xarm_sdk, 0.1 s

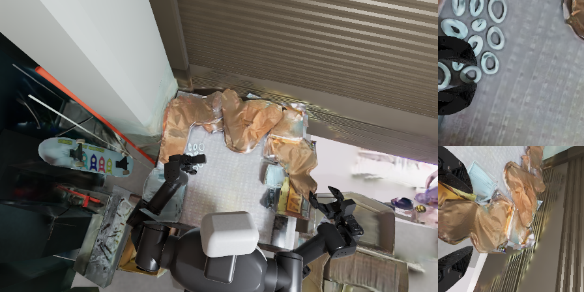R 378 -427 227, 74 35 -57, 42 -91 -2, 92. L 388 223 12, 8 -25 -96, -96 -29 -1, 33. Camera 145 32 1368, 29 6 -96, 20 -98 0
right.set_servo_cartesian([377.6, -427.1, 226.6, -178.4, -55.0, 23.7])
right.set_gripper_position(850)
left.set_servo_cartesian([387.8, 222.5, 12.4, -179.6, -15.5, -73.2])
left.set_gripper_position(306)

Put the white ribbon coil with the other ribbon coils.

left.set_servo_cartesian([392.9, 221.8, 12.4, -179.7, -15.5, -73.3])
left.set_gripper_position(210)
